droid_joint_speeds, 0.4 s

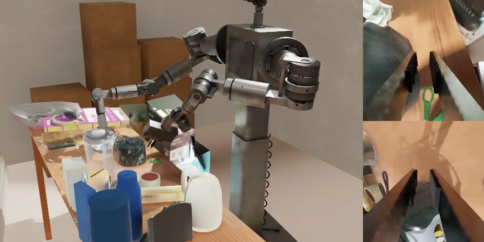R joints 154 -74 -82 -23 22 89 5, 665 -240 67, -1 50 -87, -11 -86 -49, 17. L joints 2 116 75 -60 -57 8 -58, 431 -210 64, 30 -56 -77, -92 5 -40, 16. Camera 941 1677 911, -32 -88 -34, -94 34 0

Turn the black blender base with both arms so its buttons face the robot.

[0.00, -0.01, 0.00, 0.02, 0.00, -0.02, -0.02, 0.83, 0.01, 0.03, 0.01, 0.03, -0.19, 0.00, 0.17, 0.83]
